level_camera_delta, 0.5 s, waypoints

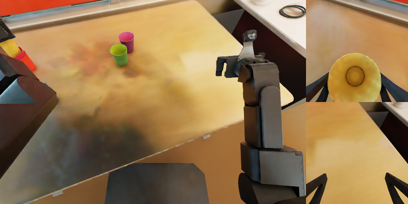R 299 374 385, 9 54 84, 99 -14 -2, 99. L -601 343 471, -47 69 55, 76 -1 65, 76. Base. Camera 508, 0 87 49, 100 0 0

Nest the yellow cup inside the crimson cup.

R500500500500500500500 L501536499499500499524 B500500500
